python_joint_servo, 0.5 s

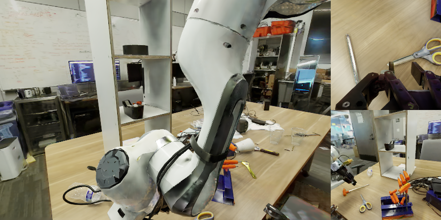R joints 30 25 8 -134 -59 136 -53, 420 206 125, 27 -48 -84, -66 -72 19, 30. Camera 80 429 587, 78 -55 -29, -58 -82 -1
arm.servo_j([0.516, 0.436, 0.132, -2.331, -1.027, 2.379, -0.920])
arm.gripper.move(0.030)

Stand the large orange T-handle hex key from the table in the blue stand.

arm.servo_j([0.698, 0.530, 0.092, -2.305, -1.412, 2.370, -0.542])
arm.gripper.move(0.031)
